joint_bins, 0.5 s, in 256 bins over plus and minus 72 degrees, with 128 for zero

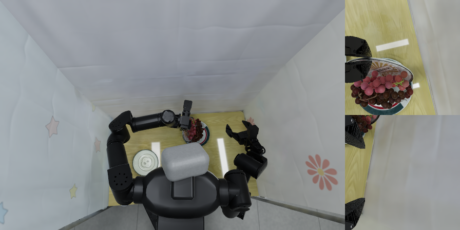R joints 18 -7 -28 -154 19 70 60, 380 -340 244, 80 21 -57, 26 -97 1, 92. L joints -65 23 -81 -103 147 21 90, 361 -35 153, 12 -4 -99, -17 -99 2, 4. Camera 57 45 1373, 30 0 -95, 3 -100 1

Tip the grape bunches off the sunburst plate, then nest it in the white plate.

128 128 128 128 128 128 128 255 108 122 108 128 139 114 125 0
